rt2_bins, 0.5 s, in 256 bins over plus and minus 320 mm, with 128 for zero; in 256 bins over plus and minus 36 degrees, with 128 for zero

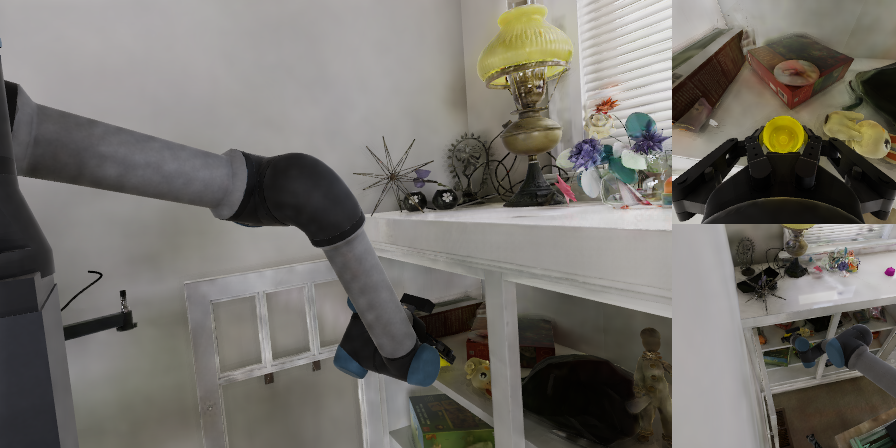R 809 285 37, 75 -3 -66, -4 -100 0, 55. Camera 109 -427 451, 51 85 -7, 85 -52 -8

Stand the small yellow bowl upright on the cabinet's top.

0 128 128 128 128 128 128 210
